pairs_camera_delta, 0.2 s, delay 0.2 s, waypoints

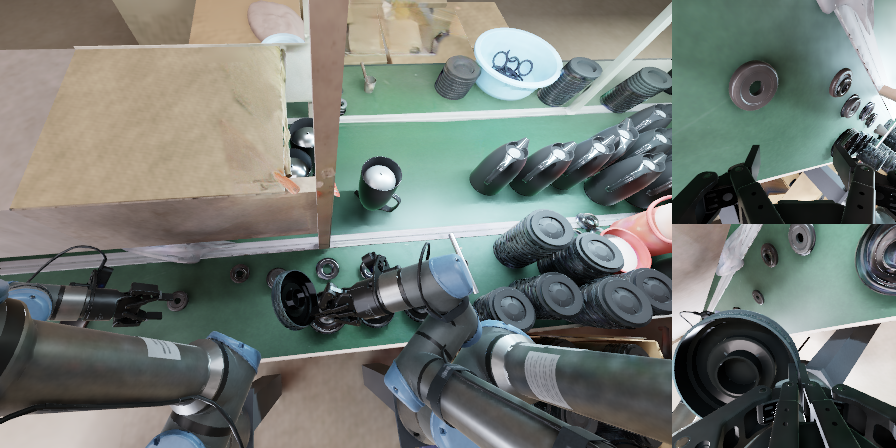R -42 197 609, -82 36 46, 56 70 45, 3. L -470 228 753, 67 25 70, 59 -75 -30, 71. Camera 896, 5 -40 -91

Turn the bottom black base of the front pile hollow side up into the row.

R: position x=+1 y=+0 z=+0 rotation rx=+0.0 ry=-0.3 rz=+0.1 grip=-3 | L: position x=-32 y=-7 z=-7 rotation rx=+0.9 ry=-5.6 rz=+1.8 grip=+1
